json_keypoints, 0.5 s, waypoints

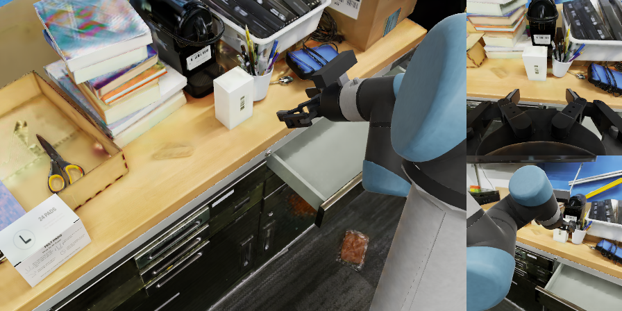R 573 -204 484, 77 10 -63, 13 -99 0, 85. Camera 129 301 1176, 48 -37 -80, -61 -79 0
{"arm": {"points": [480.9, -216.1, 559.8, 566.1, -151.7, 484.1, 580.2, -255.5, 484.1]}}

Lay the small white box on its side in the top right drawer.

{"arm": {"points": [558.3, -174.1, 552.9, 650.0, -110.6, 484.3, 662.2, -214.8, 484.4]}}
